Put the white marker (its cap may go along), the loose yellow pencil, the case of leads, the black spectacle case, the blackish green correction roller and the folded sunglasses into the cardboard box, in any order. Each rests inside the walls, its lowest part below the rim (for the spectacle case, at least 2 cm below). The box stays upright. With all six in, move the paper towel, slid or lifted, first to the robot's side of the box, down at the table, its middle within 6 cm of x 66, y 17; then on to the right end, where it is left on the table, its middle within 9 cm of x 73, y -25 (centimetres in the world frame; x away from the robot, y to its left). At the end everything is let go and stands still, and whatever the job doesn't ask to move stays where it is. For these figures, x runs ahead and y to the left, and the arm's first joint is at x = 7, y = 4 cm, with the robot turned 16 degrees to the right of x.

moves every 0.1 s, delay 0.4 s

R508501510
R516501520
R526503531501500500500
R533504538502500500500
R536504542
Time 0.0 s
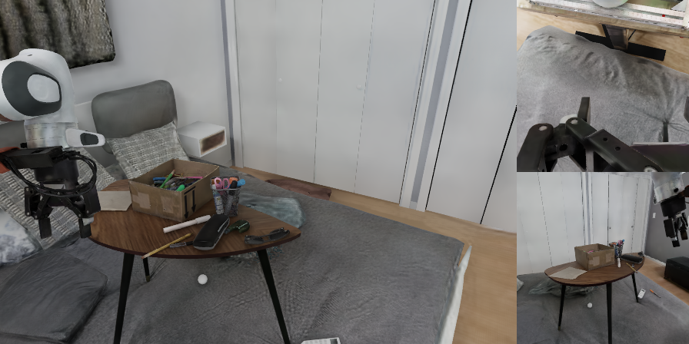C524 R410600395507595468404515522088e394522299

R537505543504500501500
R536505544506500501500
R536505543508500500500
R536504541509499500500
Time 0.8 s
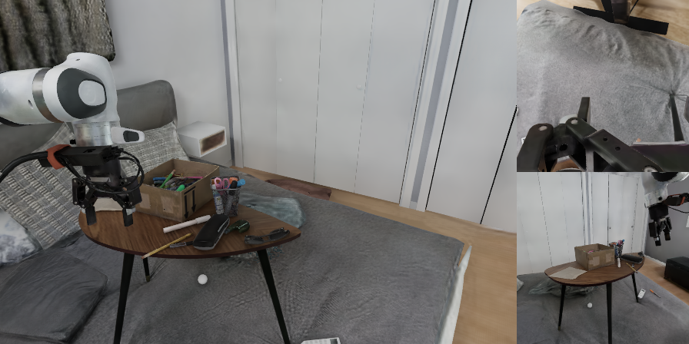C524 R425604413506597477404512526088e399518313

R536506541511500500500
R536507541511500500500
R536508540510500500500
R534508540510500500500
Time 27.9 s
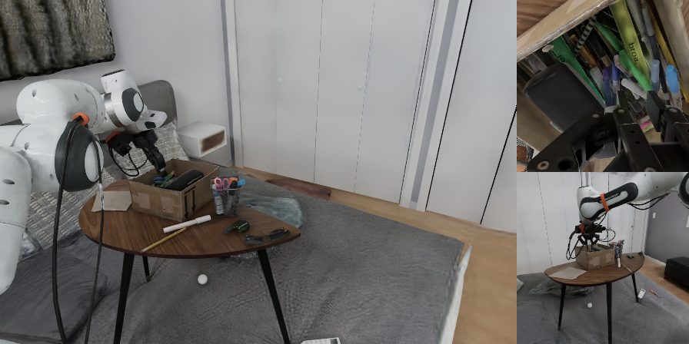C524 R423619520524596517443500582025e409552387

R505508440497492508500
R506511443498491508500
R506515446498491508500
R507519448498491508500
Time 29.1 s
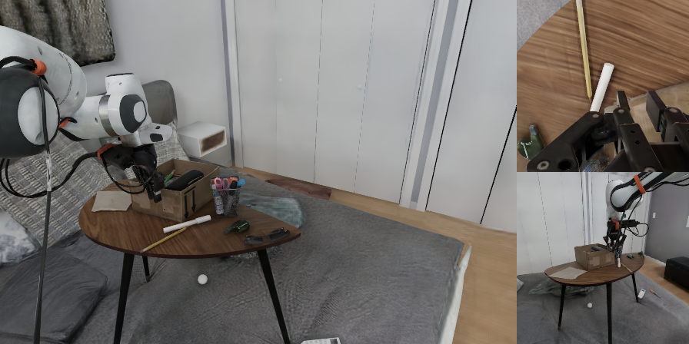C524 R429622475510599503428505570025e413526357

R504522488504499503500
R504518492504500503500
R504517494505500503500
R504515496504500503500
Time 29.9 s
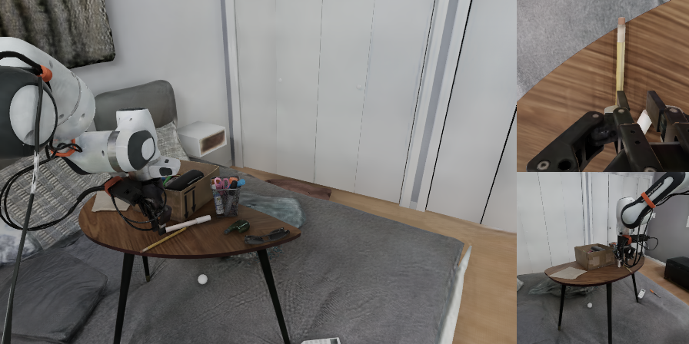C524 R433640464507600501425504566025e414525354

R504510502504500502500
R505510502504500502500
R504508503504500502500
R504506504504500502500
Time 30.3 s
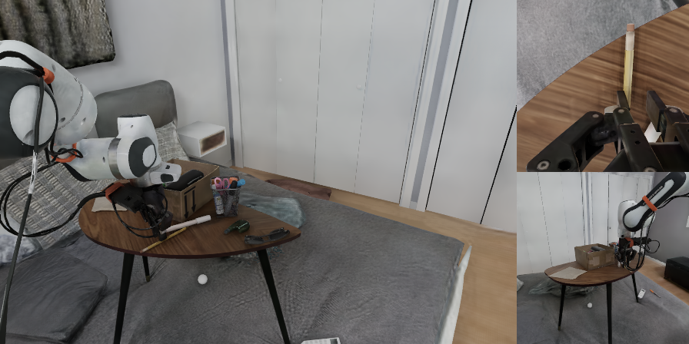C524 R433643462506600501425504566025e414525354

R504504505504500502500
R504503506504500502500
R503503505504500502500
R503503505503500502500
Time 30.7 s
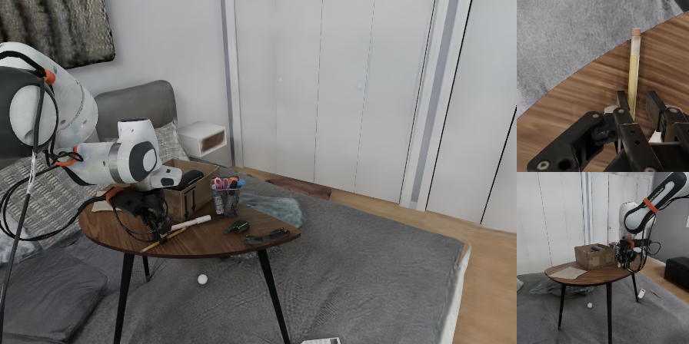C524 R434645461506600501425504566025e415525354

R502503504503500502500
R502503502
R500503501
R500503500
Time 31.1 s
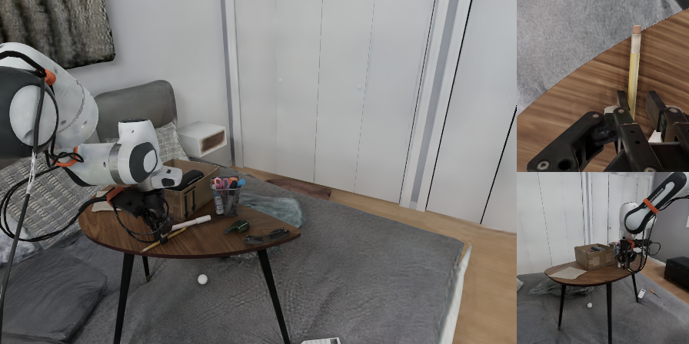C524 R434645462506600503425503566025e415525354

R499503499
R499503499
R499503499
R499502499
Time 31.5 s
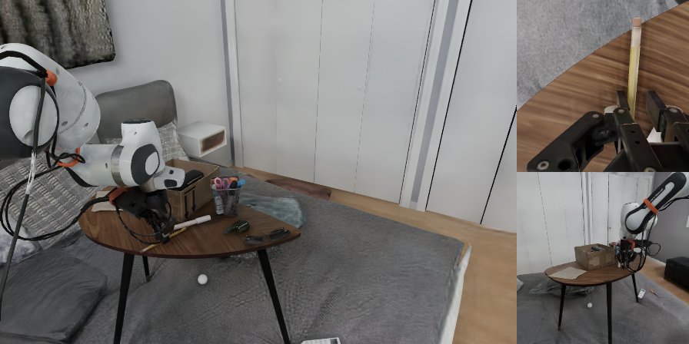C524 R435645463505600505425500566025e415525354

R499502499
R499502499
R499502499
R499502499
R499503499499500500475
R499502499499500500475
R499503499499500500479
R499503499499500500489
R499503499499500500493
R499503499499500500493
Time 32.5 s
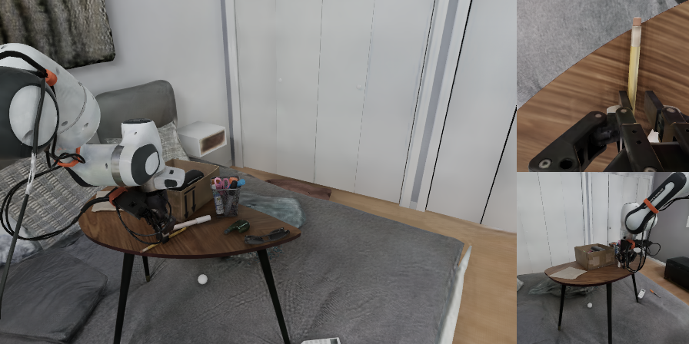C524 R435645463505600506425500566016e415525354

R499503499499500500493
R499503499
R499503499
R499503499
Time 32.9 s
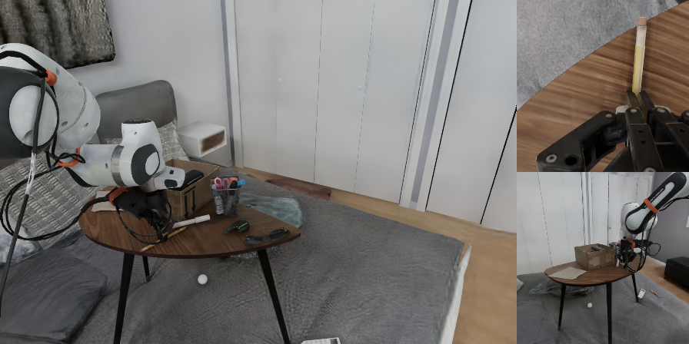C524 R435645463505600506425500566007e415525354

R499503499
R501495498
R504487496
R506481495
R508475493
R512462492
R514448493
R514438498
R512433502501499499493
R509435510501497499493
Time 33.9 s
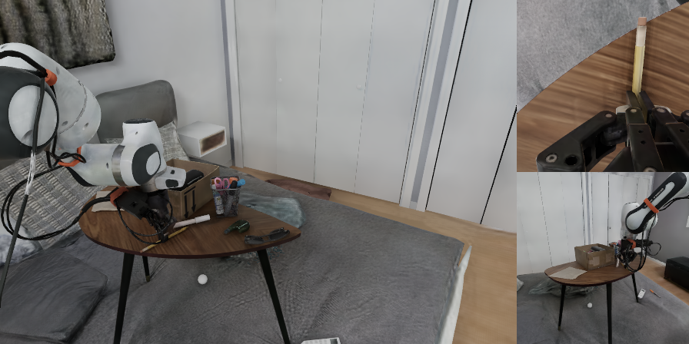C524 R436645462504600505425500566007e415525353

R506438516502496499493
R501440531502494499493
R497441543502493498493
R492449549502493498493
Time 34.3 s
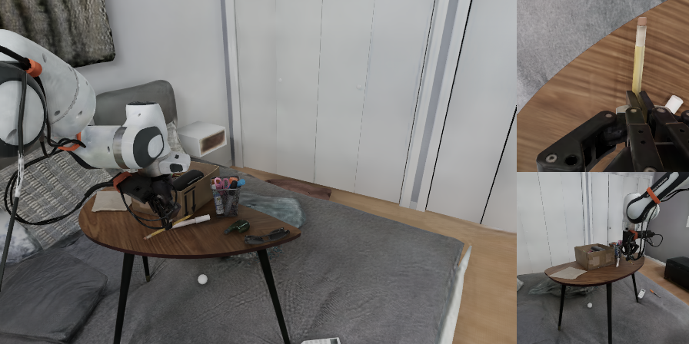C524 R440633462505600505424500565007e414523349

R490459552502493498493
R491467551501493498493
R493473551501494497493
R494474551501494496493
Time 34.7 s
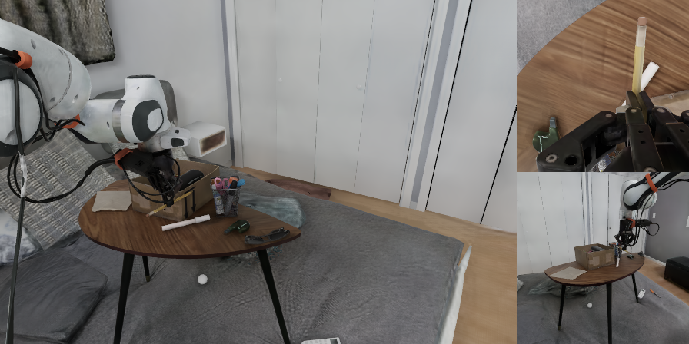C524 R440618470506599509421499561007e414523349

R495474551501494496493
R494476551501494495493
R494477552501494495493
R494479552501494495493
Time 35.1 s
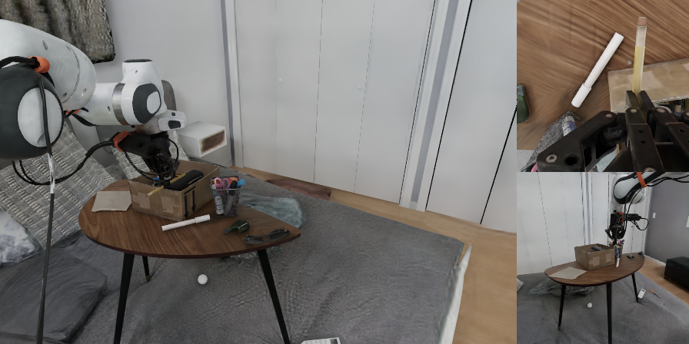C524 R436611484505599513417497555007e415527358

R494484553501495496493
R495489553502495496493
R495493553502496496493
R497503547501497496493
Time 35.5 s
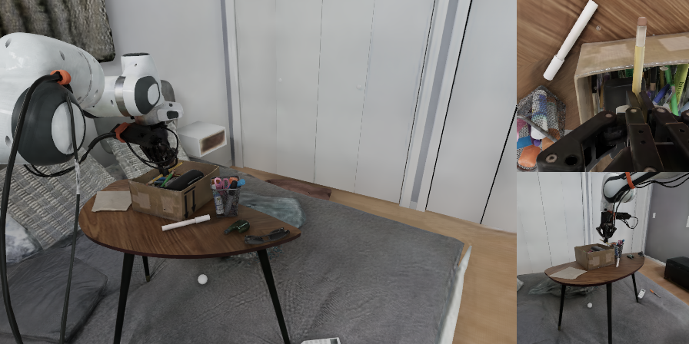C524 R432609498506599515413497549007e416533368

R498512542501498496493
R500516536500499496493
R503508526500500496493
R505506517500501496493
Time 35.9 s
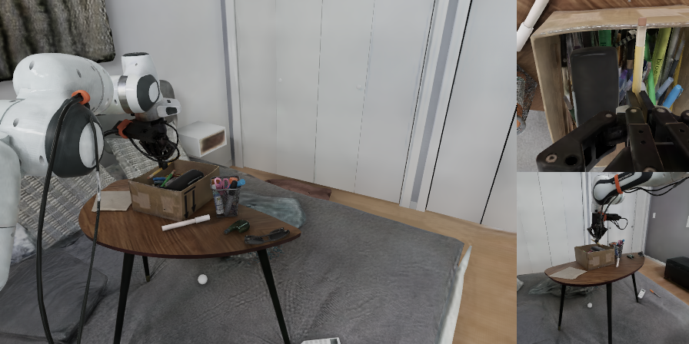C524 R428610512506598518410497544007e416543379

R507503509501501496493
R508502504501501496493
R508499504501501496493
R508498504502501496493
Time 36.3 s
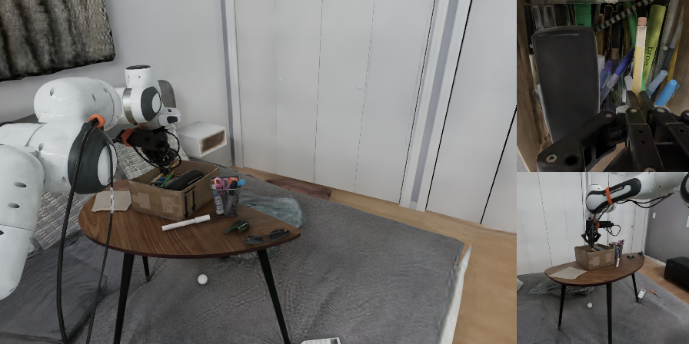C524 R425620521506598518409498542007e416554388

R508497504502501496493
R508496503502501496493
R508495502502502496493
R508495502502502496493
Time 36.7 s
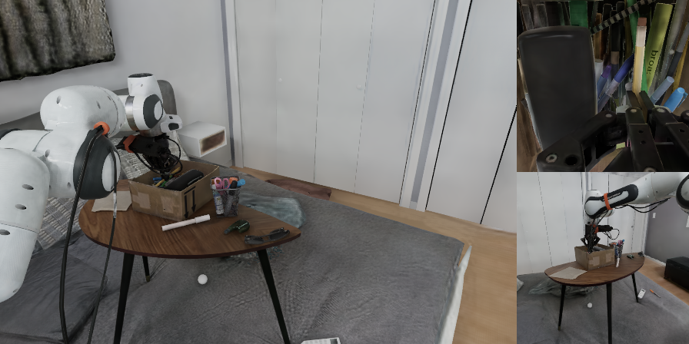C524 R425625522505598516409498542007e416557390

R508494502502502496493
R508492502502502496493
R508489502502502496493
R508489502502502496493
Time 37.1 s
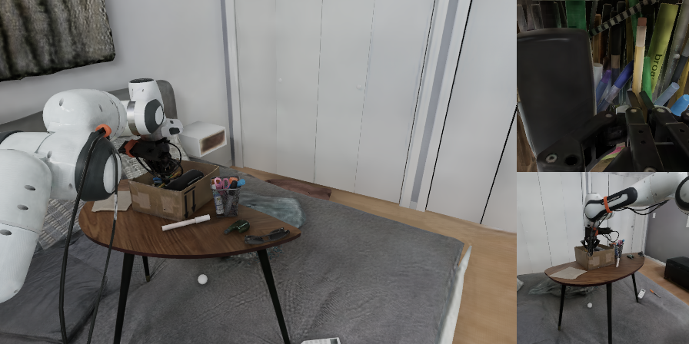C524 R425629522505599516409498542007e416558391

R508488501502502496493
R508488501502502496493
R508488501502502496493
R506488500502502497493
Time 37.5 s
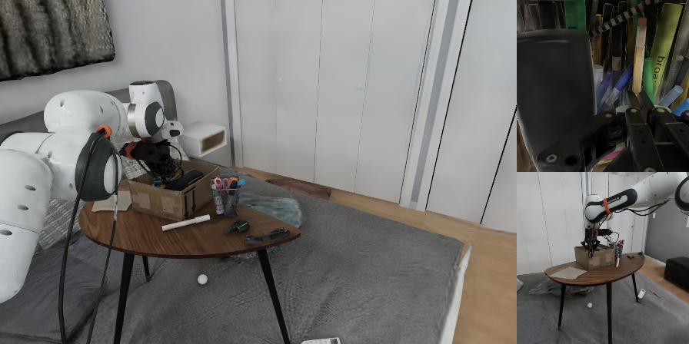C524 R425630522505598517409498542007e416558391

R503489499
R501491498
R500494497
R500498497
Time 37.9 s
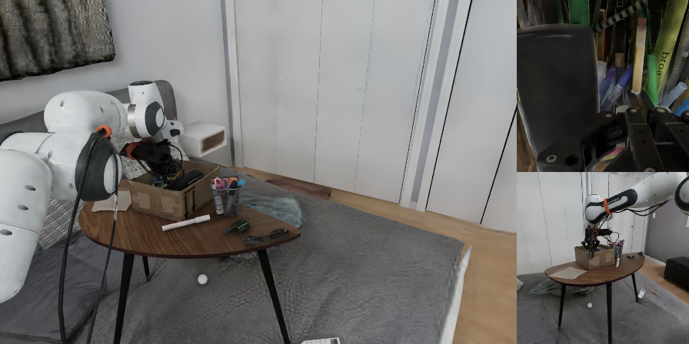C524 R427630523507598518409499542007e416558391

R500501498
R500502499
hold
hold
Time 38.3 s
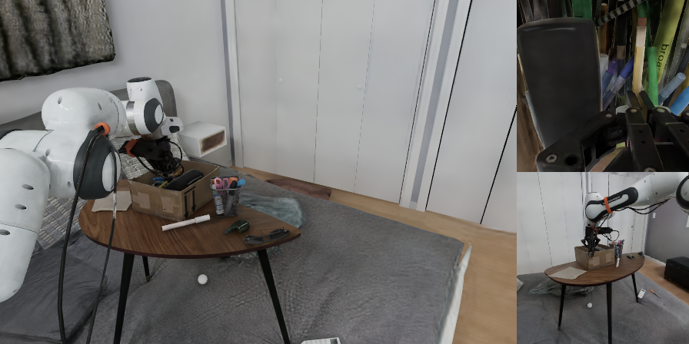C524 R427627523509598519410500543007e416557390

hold
hold
R500499501500500500514
R500499501500500500513
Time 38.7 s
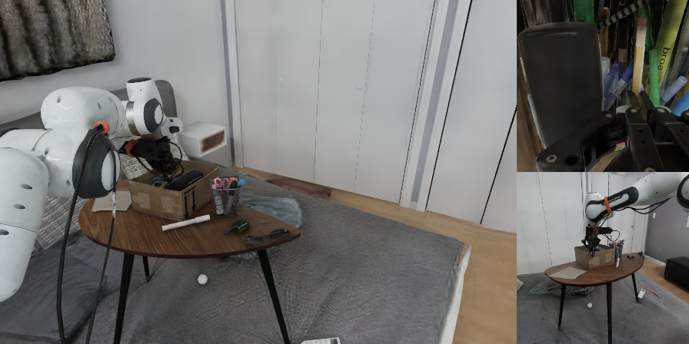C524 R427627522509598518410500543007e416556390

R500497501500500500512
R500496501
R493479491
R486462481500502501500
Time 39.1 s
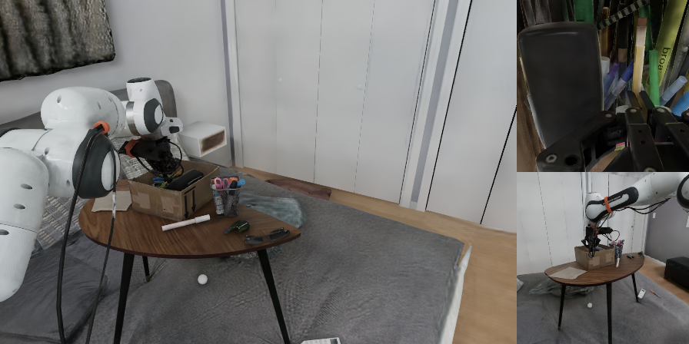C524 R427627522509598518410500543012e416556390

R486460467500507502500
R488465454500512504500
R491475446500515505500
R496486442501517506515
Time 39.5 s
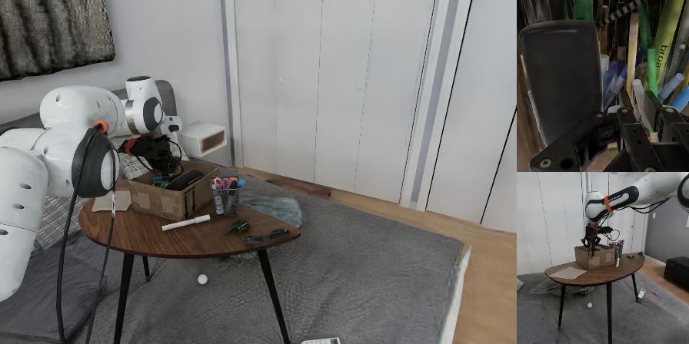C524 R427625522509598519410500544020e416555389

R500494441502519508515
R503500440503521509512
R504503440504522509500
R504506440504523509500
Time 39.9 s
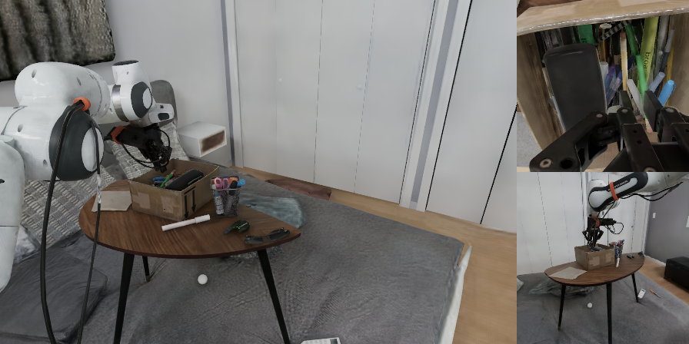C524 R424613514511597520416498553021e414543380

R503508441504523509500
R503513445504522508500
R504517448504521508500
R505526457504518507500
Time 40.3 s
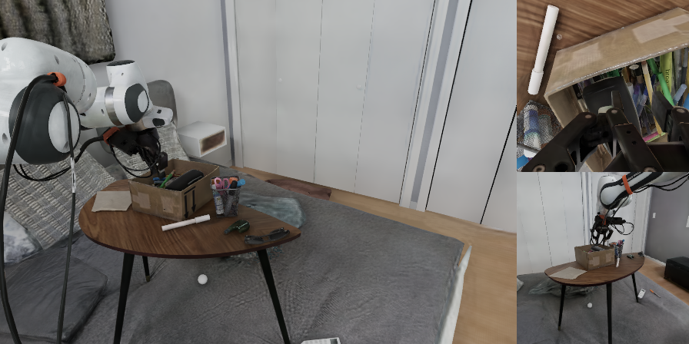C524 R427612499510597522429492570035e413532366

R506532465504515507500
R507534472504512506500
R503524483503508505500
R502521492502505504500
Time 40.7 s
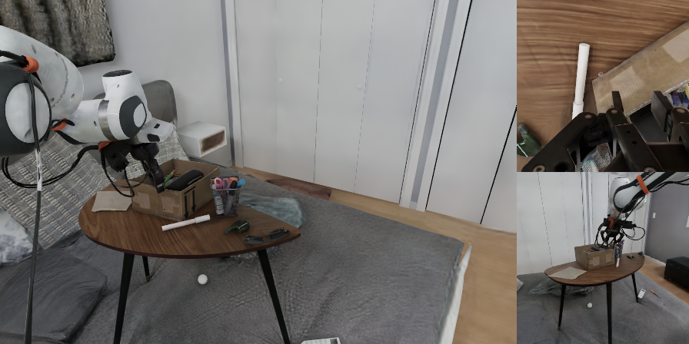C524 R430617484510597523447486584035e412525354

R500517499501503503500
R500517503501501503500
R500516506501501503500
R501516509501500503500
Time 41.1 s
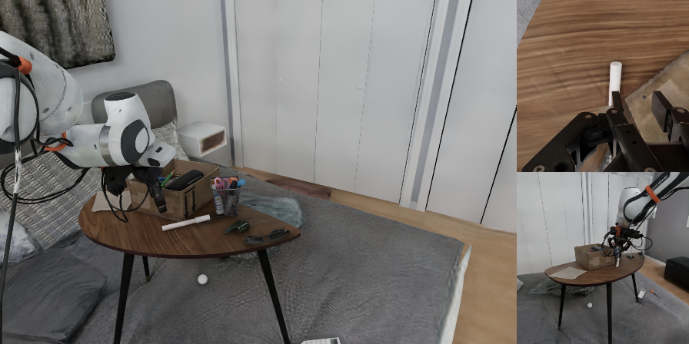C524 R433627476509597524458482589035e412523350

R501514510
R500513510
R500511510
R500511510
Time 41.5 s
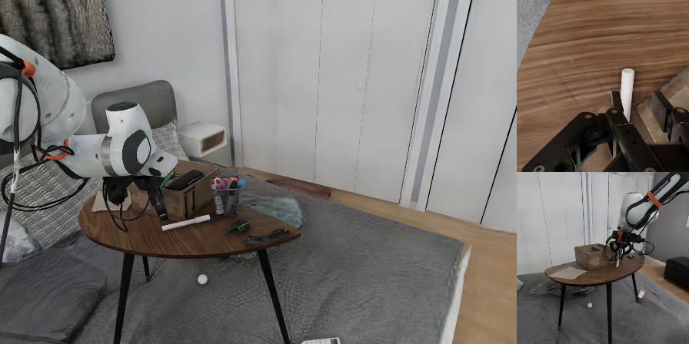C524 R434632474509597525459481589035e412523350

R500510510
R500508510
R499506510
R499503509
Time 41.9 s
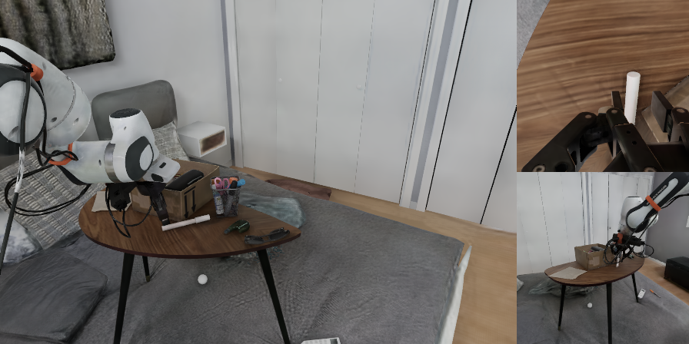C524 R435636474509597525460481590035e413524352

R498502509
R498501509
R498501509
R498501509
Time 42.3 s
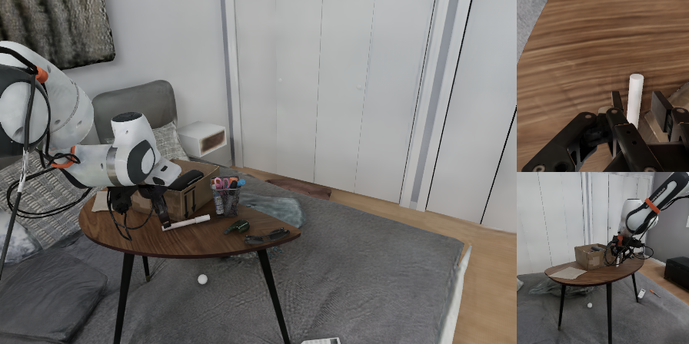C524 R435638474509597525460481590035e413524353

R499500508
R499500507
R499500504
hold
hold
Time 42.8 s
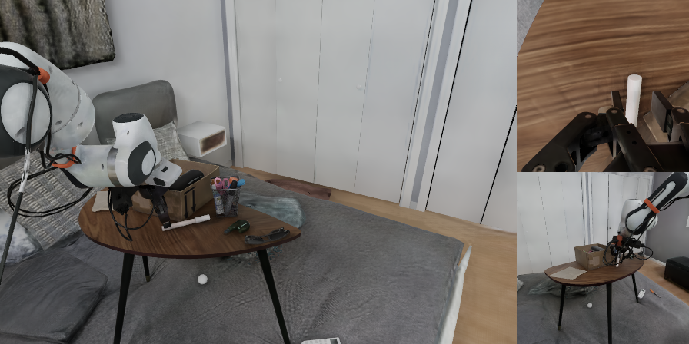C524 R435638475508596525460480590035e413525354

hold
hold
R500499498
R500499498
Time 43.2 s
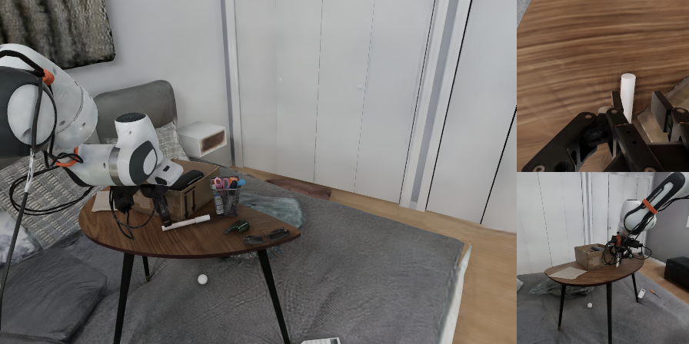C524 R435639477507596526460479589035e414525355

R500499498
R500499498
R500499498
R500499498
R502508500
R504516502500501500500
R504518503
R503518504
R502514506
R502511507
R502508507
R503506507
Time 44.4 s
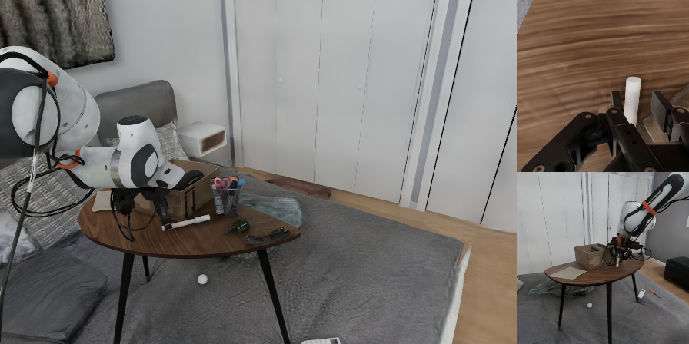C524 R435641476506597524460480590035e414526356

R503504507
R503504507
R503504507502501499465
R502504506502501499465
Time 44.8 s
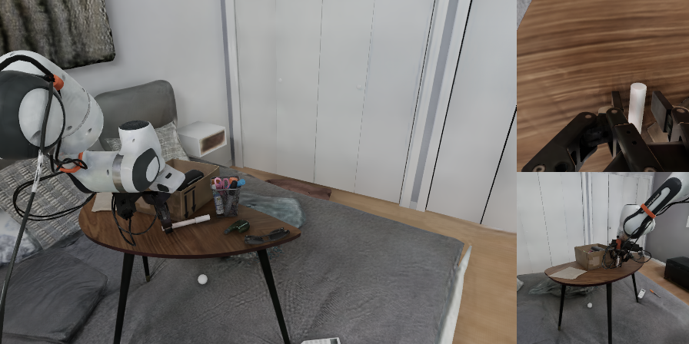C524 R435644476506597524460481590035e415527358

R502504505501501499469
R502503503501501499479
R502500502500501499486
R501500502500501499486
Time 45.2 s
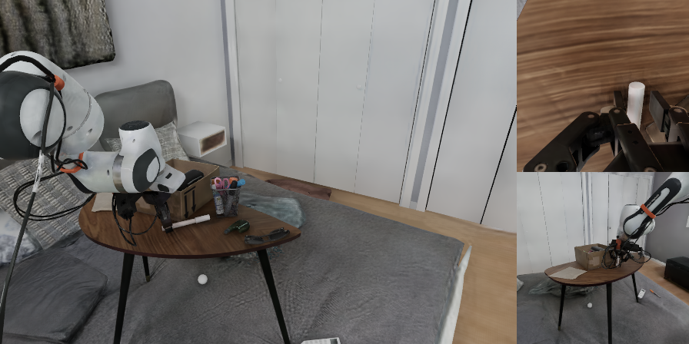C524 R435644477506597525460480589026e415527358

R501500502500501499486
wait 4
R501495496
R500490492
R499484488
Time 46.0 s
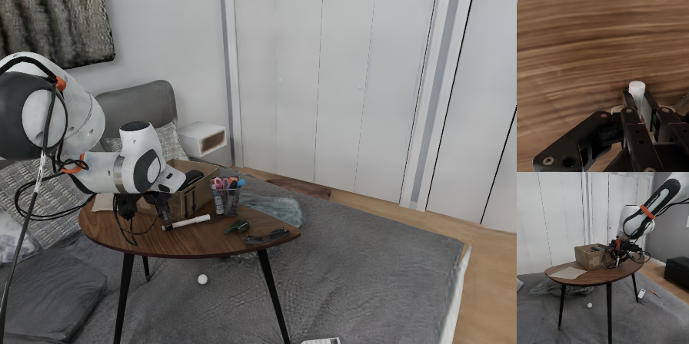C524 R436644478506597525460479589014e415527359

R498479484
R496469476
R494462468
R492455464498498499490
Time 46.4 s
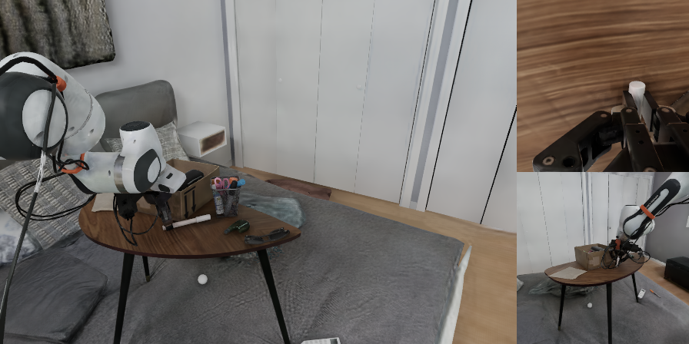C524 R436644478507597525461479590014e415527358

R490452463498495499490
R488450466497492499490
R487450470496489499490
R483445482495484498490
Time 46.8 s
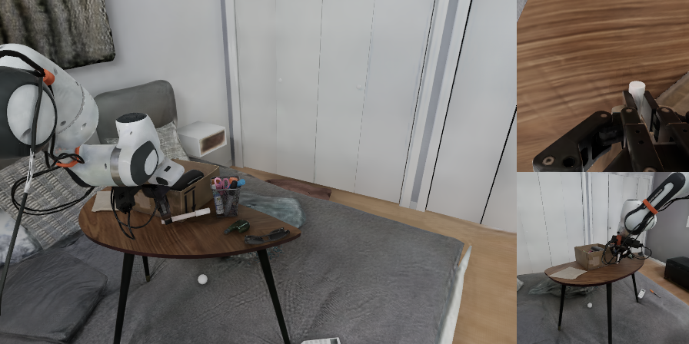C524 R436637476508596526461479589014e414525353

R480439493495480498490
R477438513494476498490
R476440528493474497490
R478454537493476498490
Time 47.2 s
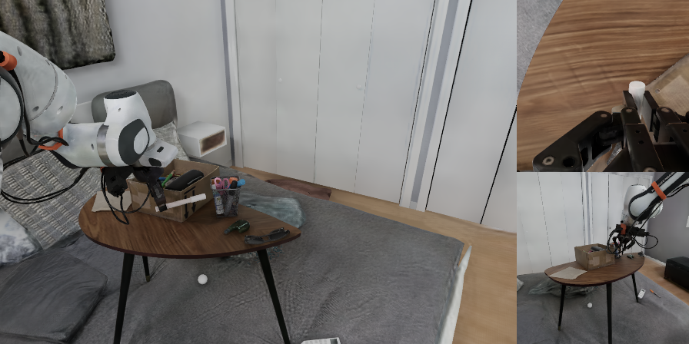C524 R435622470509596525455482587014e411521344

R481468543493478498490
R484480546494479499490
R487492549494480498490
R489500550494481498490
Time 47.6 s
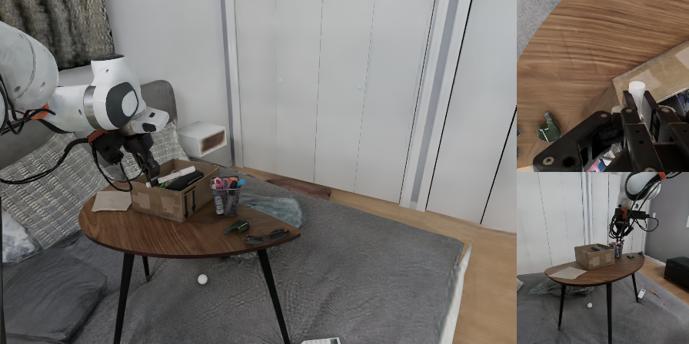C524 R430603474509597523437488576014e410520341

R490504550494482497490
R491514547494483497490
R493522544495484497490
R494528540495485497490
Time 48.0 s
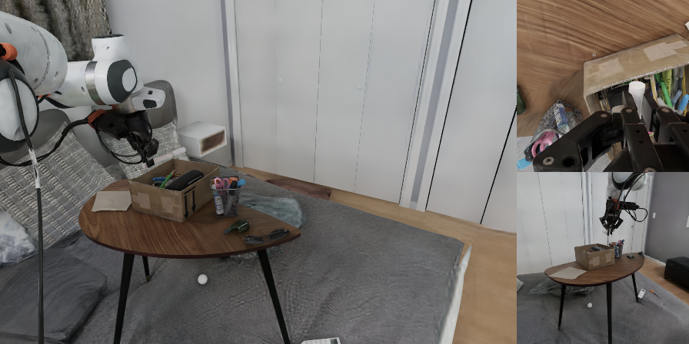C524 R425596486507598521423492564014e411524352

R496534535496488498490
R496537530497491499490
R497536526497493499490
R497525519498494500490
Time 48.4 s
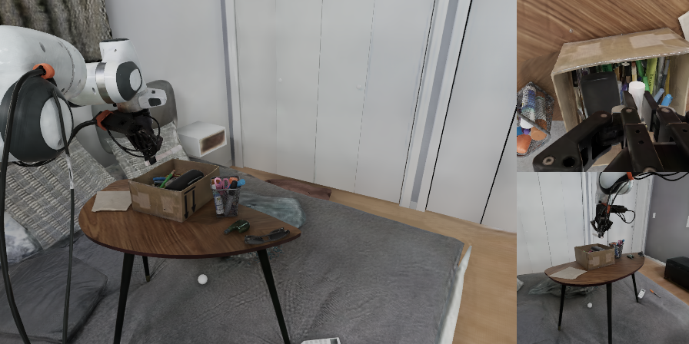C524 R423601499508598518415497552014e412532367

R498521517500495500490
R498518514501496500490
R499516512501496500490
R498515511501496500490
